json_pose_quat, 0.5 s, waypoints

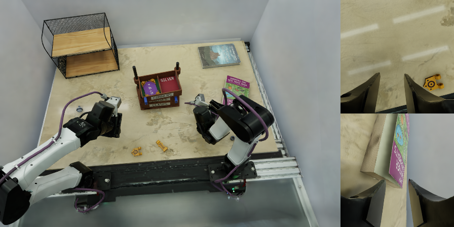R 283 -326 56, 77 -57 -27, 2 -40 91, 39. L 202 185 93, 54 -15 -83, -26 -96 0, 40. Camera -166 -35 902, 47 -3 -88, -8 -100 -1
{"right": {"position": [0.283, -0.326, 0.056], "rotation": [0.490, 0.759, 0.241, 0.354], "gripper": 0.039}, "left": {"position": [0.202, 0.185, 0.093], "rotation": [0.040, 0.948, -0.126, 0.289], "gripper": 0.040}}

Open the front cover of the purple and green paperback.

{"right": {"position": [0.301, -0.346, 0.072], "rotation": [0.449, 0.774, 0.188, 0.405], "gripper": 0.030}, "left": {"rotation": [0.039, 0.948, -0.127, 0.288]}}
